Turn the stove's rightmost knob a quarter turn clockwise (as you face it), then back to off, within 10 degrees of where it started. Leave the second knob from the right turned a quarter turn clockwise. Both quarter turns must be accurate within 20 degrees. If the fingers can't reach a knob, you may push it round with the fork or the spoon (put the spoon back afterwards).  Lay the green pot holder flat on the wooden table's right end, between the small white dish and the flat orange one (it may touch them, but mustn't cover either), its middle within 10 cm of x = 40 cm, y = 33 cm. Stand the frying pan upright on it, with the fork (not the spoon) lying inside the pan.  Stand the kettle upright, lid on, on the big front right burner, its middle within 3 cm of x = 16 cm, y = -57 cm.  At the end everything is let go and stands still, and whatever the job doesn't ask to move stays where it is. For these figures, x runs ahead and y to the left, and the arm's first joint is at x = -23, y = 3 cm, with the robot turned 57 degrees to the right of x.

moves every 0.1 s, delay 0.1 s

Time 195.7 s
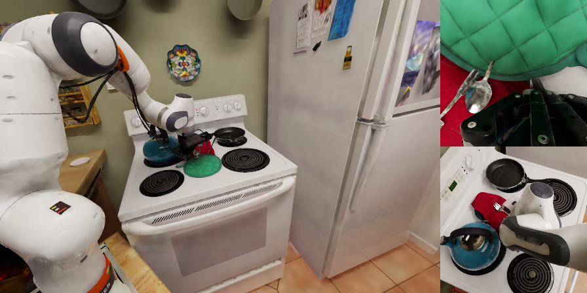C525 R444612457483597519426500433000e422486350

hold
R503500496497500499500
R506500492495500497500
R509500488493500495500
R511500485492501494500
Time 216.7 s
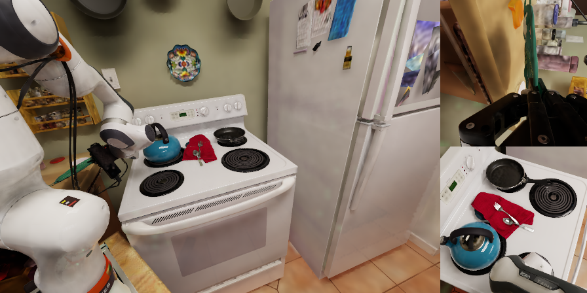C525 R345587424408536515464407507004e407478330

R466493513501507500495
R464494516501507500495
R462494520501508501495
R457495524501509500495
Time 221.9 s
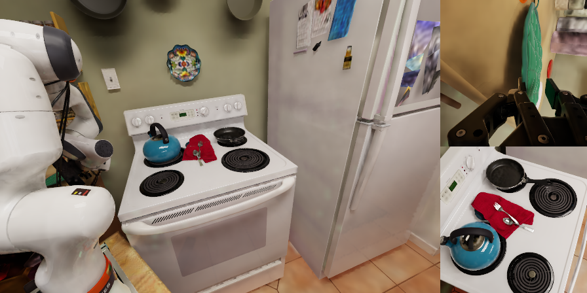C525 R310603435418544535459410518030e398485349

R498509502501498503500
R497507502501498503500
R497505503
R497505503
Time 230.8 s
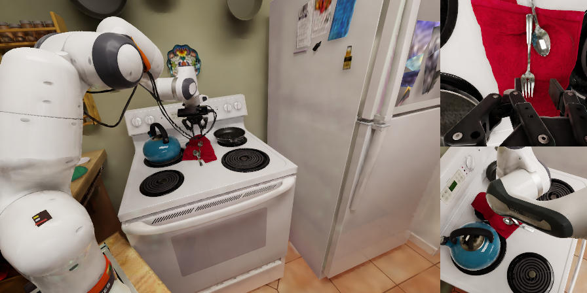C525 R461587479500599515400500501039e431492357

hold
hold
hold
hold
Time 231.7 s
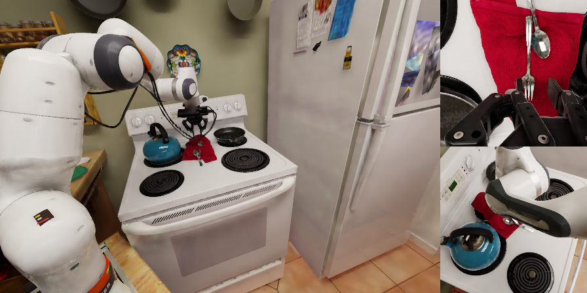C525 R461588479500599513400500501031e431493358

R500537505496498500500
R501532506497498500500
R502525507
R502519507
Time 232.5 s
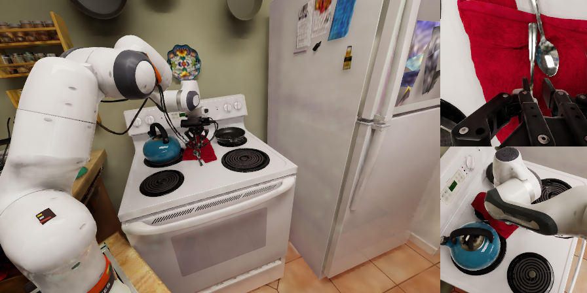C525 R460603479499600506400499498022e434499364

R502509507
R502510507503500499500
R502510507503501499500
R502508506503501499500
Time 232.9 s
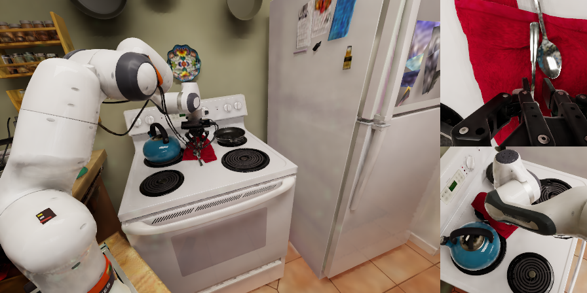C525 R460606479499600506400499498022e434500365

R502505506
R501503506
R501501505
R501501505
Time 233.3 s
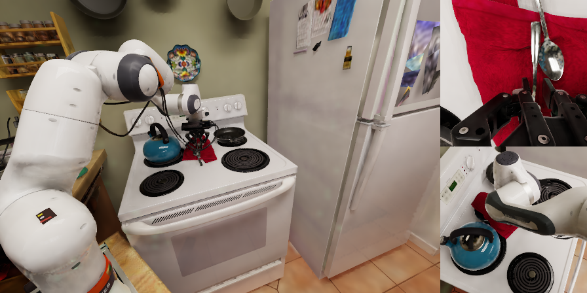C525 R460607479499600506400499499022e434501365

R502501505
R501501504
R501501501
R500501500
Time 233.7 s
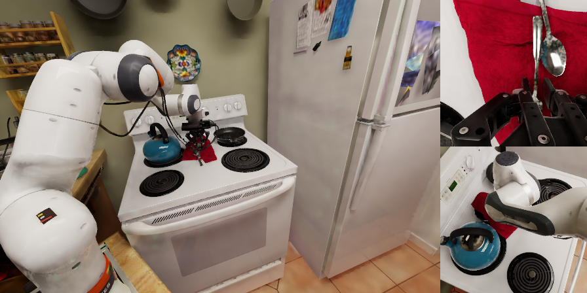C525 R461607481499600508400499499022e434501366

hold
R499501498
R499500498
R500500498
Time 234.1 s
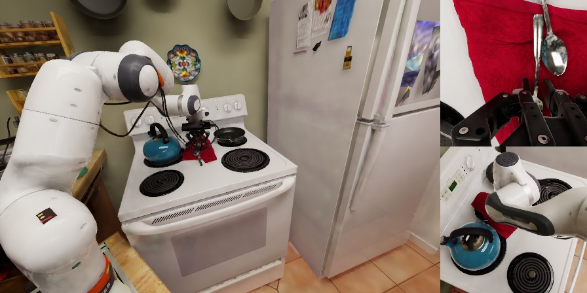C525 R461607481500600509400500499022e434501366

R500499498
R500499498
R500499499
R500498499
R500498499500500500478
R500498499500500500478
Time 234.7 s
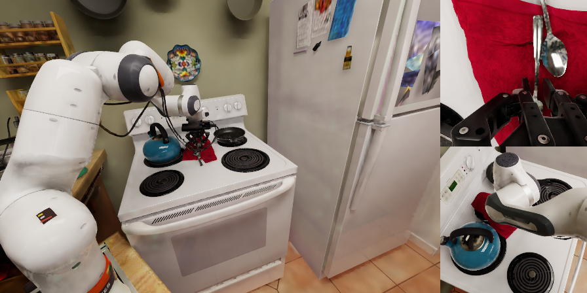C525 R461608481500600509400500499020e434501366

R500498499500500500481
R500498499500500500490
R500498499500500500490
R500499499500500500490
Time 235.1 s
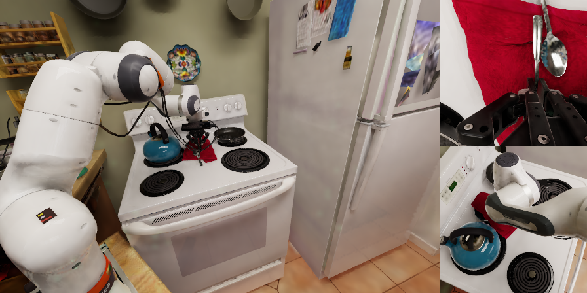C525 R461608481500600509400500499009e434501366

hold
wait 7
R500492500499499500491
R500484500
R500474499499497500491
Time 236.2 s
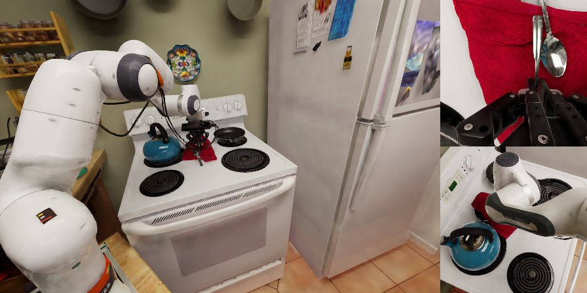C525 R461607481500600509400500499009e434500365

R500467497498496500491
R506469484497494500491
R511473472496493501491
R514481467496493502491
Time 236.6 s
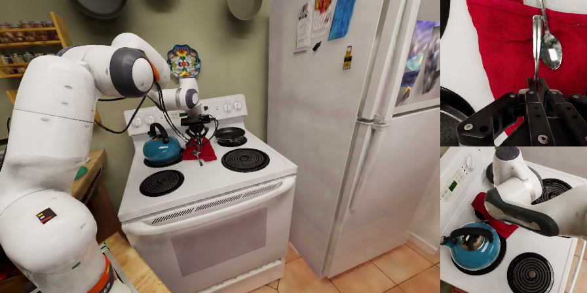C525 R462600480502600509400502498009e433498363

R516491459496493502491
R515497455496493503491
R514501452497493503491
R508501462498494503491
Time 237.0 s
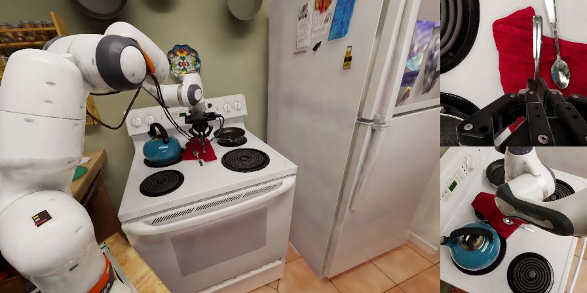C525 R469596469502600506400503492009e432493357

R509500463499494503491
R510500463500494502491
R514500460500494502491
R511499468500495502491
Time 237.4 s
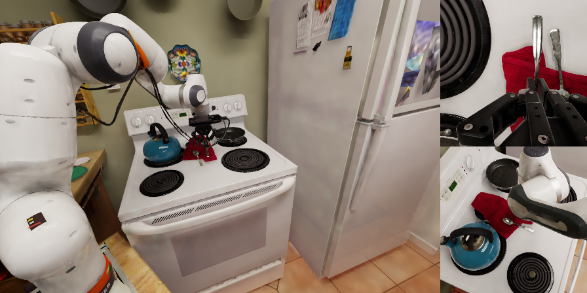C525 R474597457501600502401502488009e432489351

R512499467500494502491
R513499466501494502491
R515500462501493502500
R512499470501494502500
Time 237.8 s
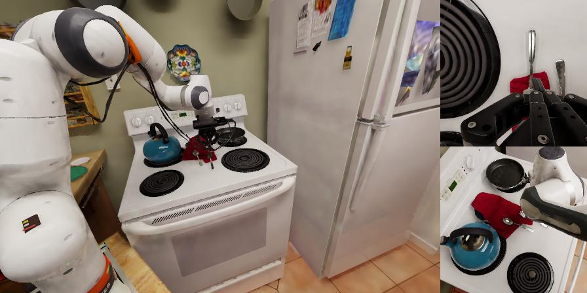C525 R479597446501600501401501484000e430486346

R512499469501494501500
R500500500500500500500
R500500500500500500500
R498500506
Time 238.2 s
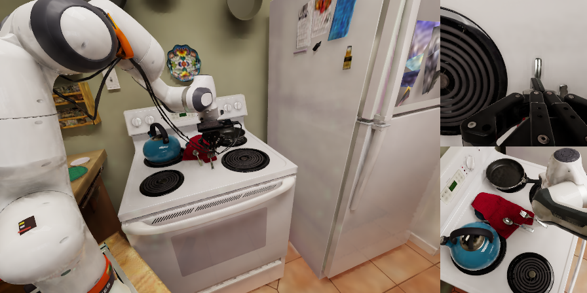C525 R483598438501600499402501482000e429484342

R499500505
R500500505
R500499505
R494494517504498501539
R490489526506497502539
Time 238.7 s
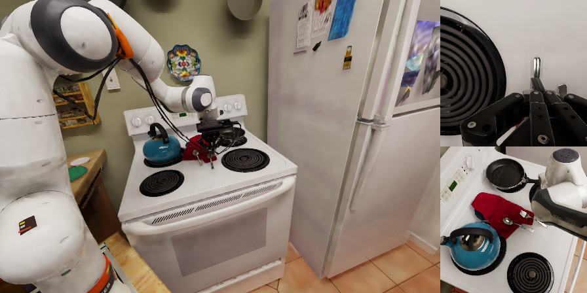C525 R483598438501600499402501482001e429484342

R487486531508496503536
R485485532508495504527
R486486529507495504517
R489488525507495504508
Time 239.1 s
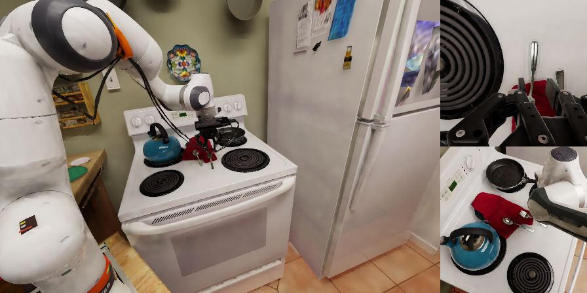C525 R480595444501600505402501480035e428484342

R490490523506495503500
R492491520505496503500
R492492519505496503500
R492492519505496503500
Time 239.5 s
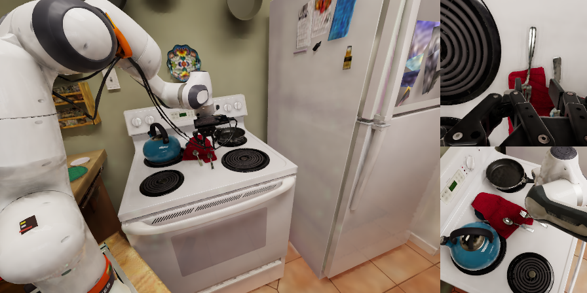C525 R478593448499600509402501478039e428484342

R492492518504496503500
R493493518504496503500
R494494515503497503500
R495495513503497502500
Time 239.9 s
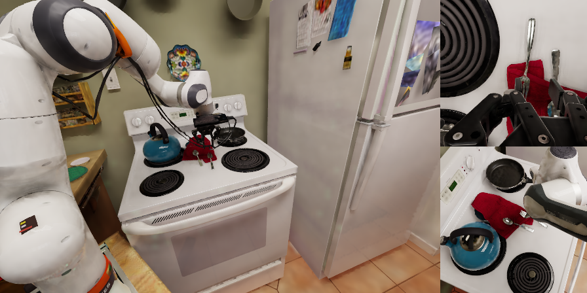C525 R477592450498599511403501477039e428484342

R496497512503498502500
R496497511502498502500
R496497510502498502500
R496497510502498502500
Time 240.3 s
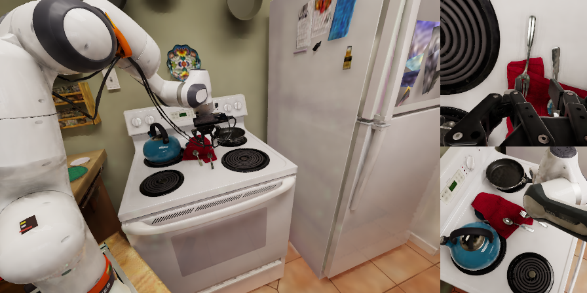C525 R476591451498599512403501477039e428484342

R497498509502498502500
R498499507
R500501505
R501502503
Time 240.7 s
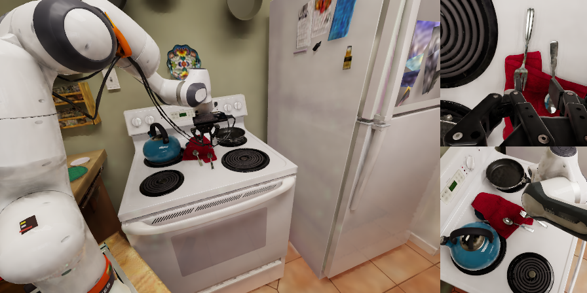C525 R475590453497599514403500475039e428484342

R502503502
R501502501
R501501500
hold
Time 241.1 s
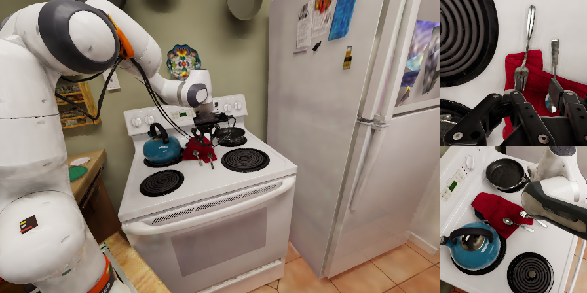C525 R475591453496599514403500475039e428484343

hold
hold
hold
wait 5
R502512497494502499483
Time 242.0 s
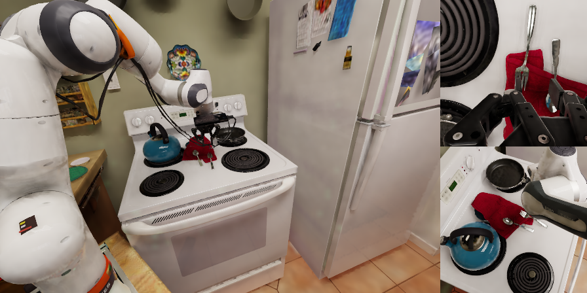C525 R475591454496599514403500475039e429485343

R503525495489505498483
R505535495486507497486
R505539499486508497500
R505534501488507497500
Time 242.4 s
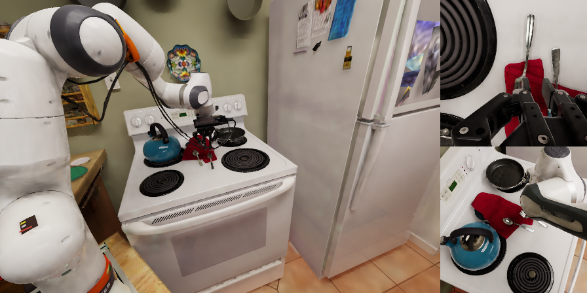C525 R476596451497600507403499478021e431486346

R506529502491505497500
R507523501494504497500
R506516500496503497500
R506513500497502497500
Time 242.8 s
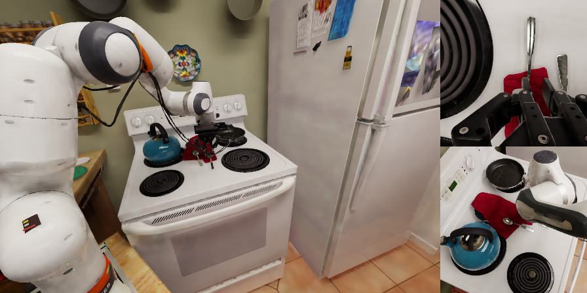C525 R476605452497600500402497481021e434490351

R505511501498502497500
R505511501498502497500
R505512502499502497500
R505513502499502497500
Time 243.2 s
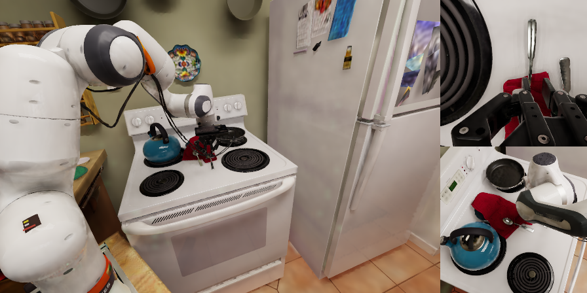C525 R476607451497600498402497482021e435491352

R505513503499502496500
R505511503499502496500
R505508503500501496500
R505506503500501496500
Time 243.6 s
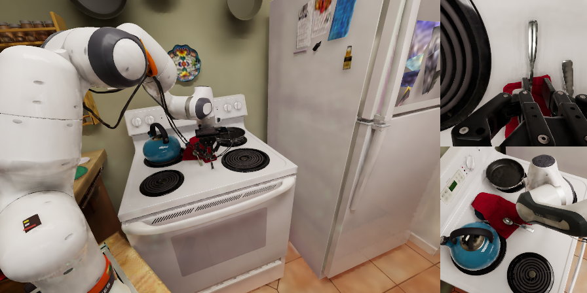C525 R476610451497600498402496482021e436492353

R505505503500501496500
R505504502499501496500
R505504502499501496500
R504504502500501497500
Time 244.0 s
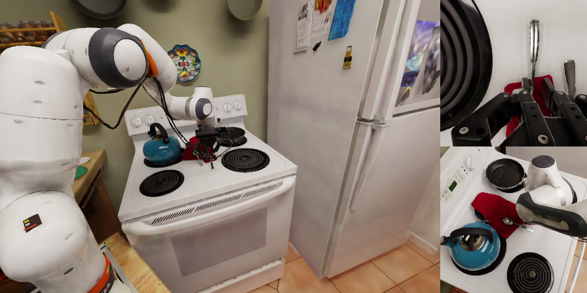C525 R476610451498600498402497482021e436492353

R502503502
R501502501
hold
hold
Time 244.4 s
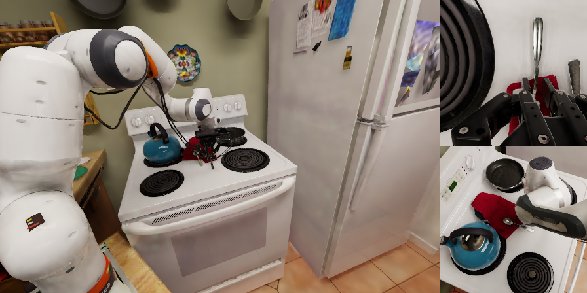C525 R477611452500600498402500483021e435492354

R500499500500500500478
R500499500500500500478
R500499500500500500481
R500499500500500500491
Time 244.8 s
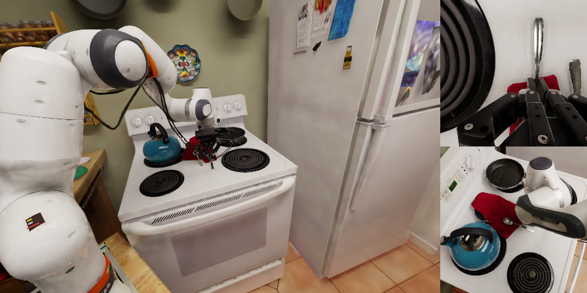C525 R477611452500600498401500483008e435492354

R500499500500500500493
R500499500500500500493
R500499500500500500493
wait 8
R500492499
R500484499
R500473498499498500493
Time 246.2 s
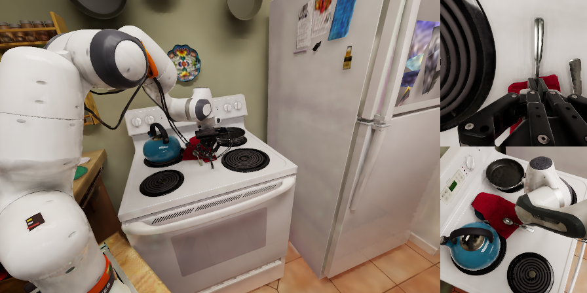C525 R477611452500600498401500483007e435492354

R499465495
R504466480499496501493
R508471467499495502493
R510479458499494502493
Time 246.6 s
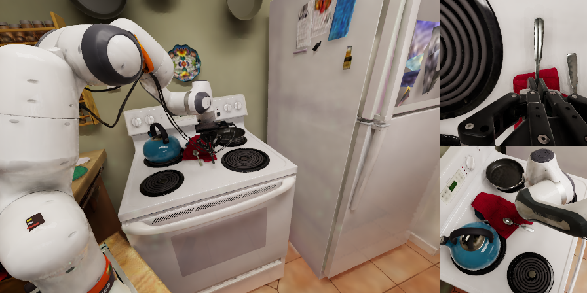C525 R479603452502600499402502482007e434490351

R512488450499495503493
R511494446499495503493
R511497444499495503493
R506498454500495503493
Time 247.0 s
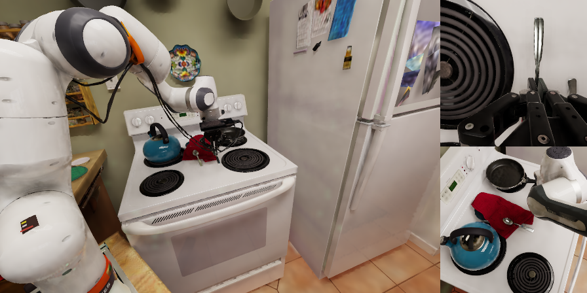C525 R486599441502600497402502478007e432486345

R506498456501495503493
R507498456502495502493
R510498453502495502493
R508498460502496502493
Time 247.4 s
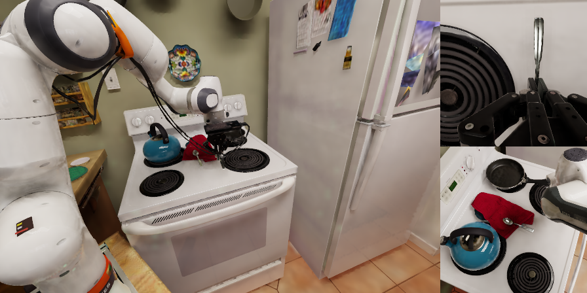C525 R490599429501600495403500475007e430483340

R508504460503496502493
R507509462503496501493
R507514462503496501493
R504511470503497501493
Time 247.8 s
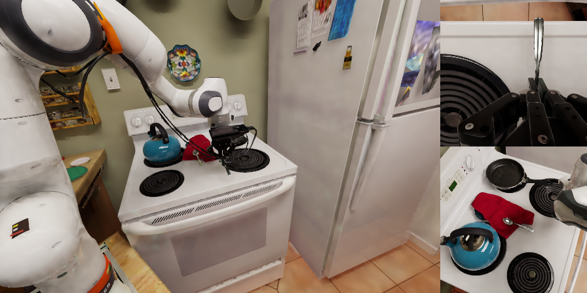C525 R495601418501600495404500472007e428482336

R501513477503498502493
R498514485503498502493
R496515488503498501493
R496512492503498501493
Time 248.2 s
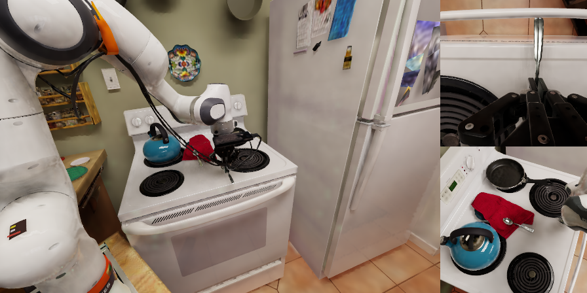C525 R497604412501600495404500472007e428481334

R497512493502499501493
R499511494
R500511494
R501512495
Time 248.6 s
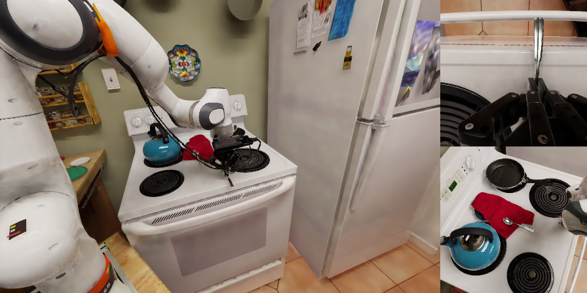C525 R496608410501600496404500471007e428481334

R501512495
R501513495502498501493
R501511496502498501493
R501508496
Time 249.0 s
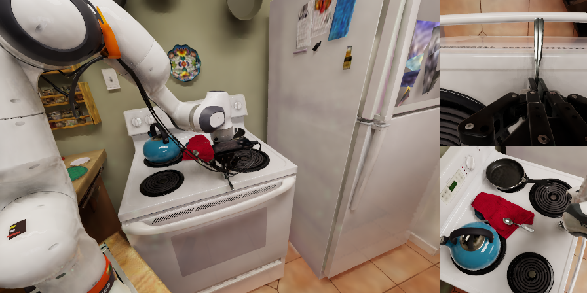C525 R496611409501600496404500472007e429482335

R501505497
R501504498
R501503498
R500503498
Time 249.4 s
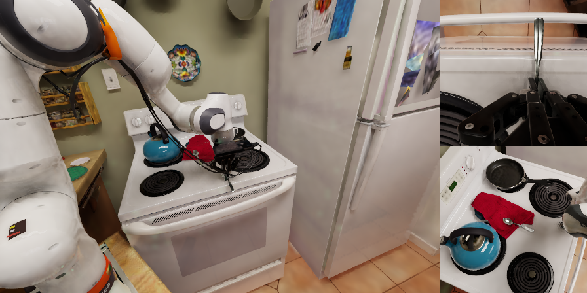C525 R496611408501600496404500472007e429482335

R500503498
R499502499
hold
hold
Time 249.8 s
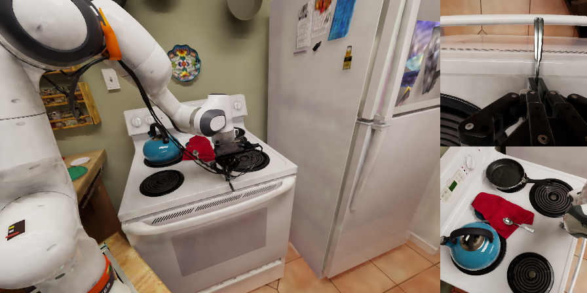C525 R497612408501600497405500470007e430482335

R499499501
hold
hold
R499499501500500500530
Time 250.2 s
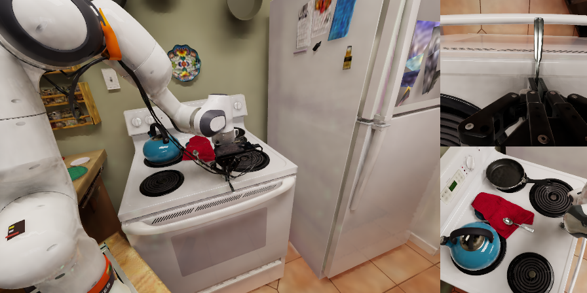C525 R497612408500600498405500470007e430482335

R499499501500500500530
R499499501500500500529
R499499501500500500519
R499499501500500500509
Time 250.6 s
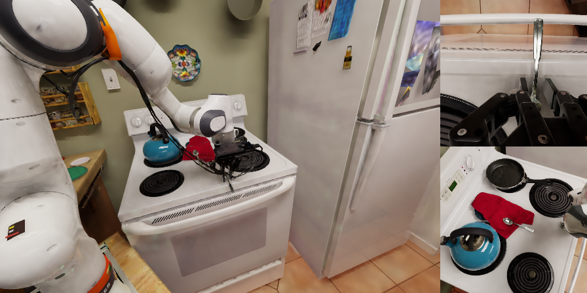C525 R497612408500600498405500470031e430482335

hold
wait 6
R500491500503506506500
R500483500506511511500
R500476499508515515500
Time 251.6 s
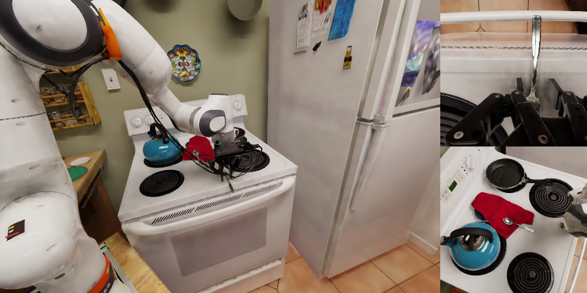C525 R496612409498600500404498473036e430482334

R501471497508516518500
R500472495508516519500
R499474494508516520500
R500479490509516520500
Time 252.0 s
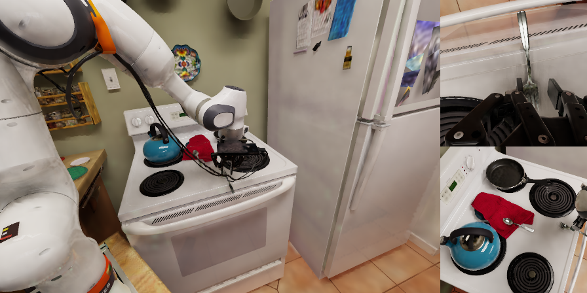C525 R496604409482598512402484490036e430481332

R501482488509516520500
R502487483509516520500
R503490480509516520500
R504494478509516520500
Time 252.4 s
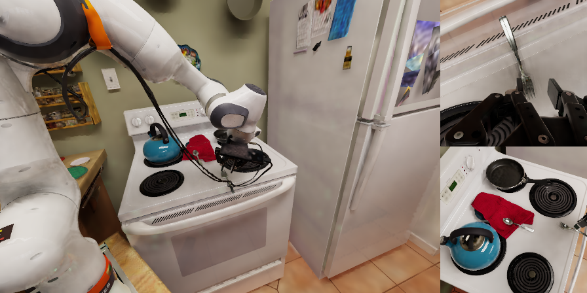C525 R497600406468591526406465505036e431481330

R505497476509516520500
R505500475510516520500
R505503474510516520500
R504505474510516521500
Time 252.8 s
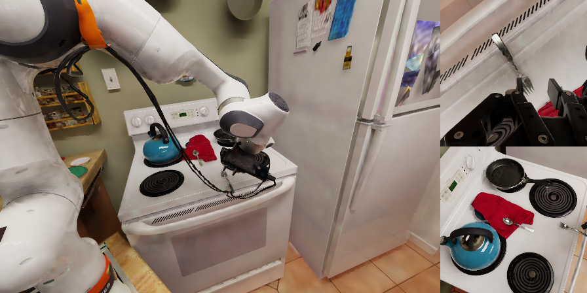C525 R499597399458580542416448516036e434481327

R504505474510516521500
R504505475510516521500
R504505475510516521500
R503507477510516521500
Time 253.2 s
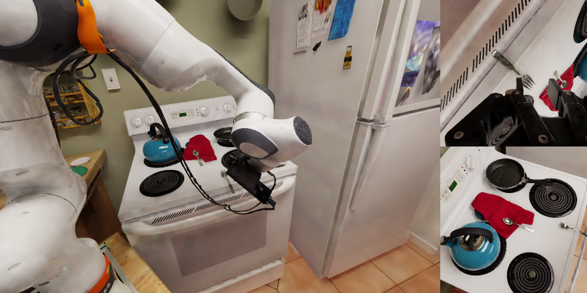C525 R502597392453566558432431524036e439483325

R502509480510516521500
R501512484510516520500
R500515487510516520500
R499519491510516521500
